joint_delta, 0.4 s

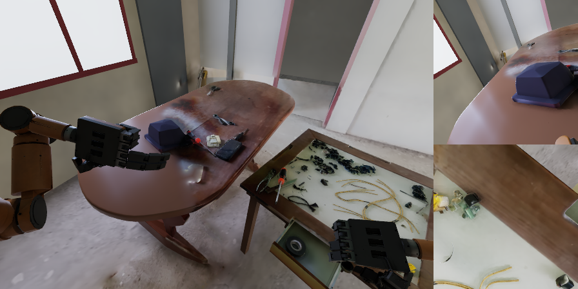R joints 129 -6 -14 102 -140 -51 -10, 365 -447 44, 8 -19 -98, -76 -65 6, 29, tips -96 -77 146, -101 -120 148, -64 -120 143, -37 -90 42, -19 -109 35. L joints -111 -68 -134 95 -97 -118 -51, 630 314 305, 85 0 -53, 16 -95 27, 151, tips -94 46 167, -183 208 115, -160 232 110, -37 91 42, -19 109 35. Torso joints 500. Base. Camera 91 -2 739, 80 0 -60, 2 -100 1

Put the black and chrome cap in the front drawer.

R493464635536475684570499t501500500i500500500m500500500r500500499l500500500 Lt500500500i501500501m500500500r500500500l500500500 B500500500
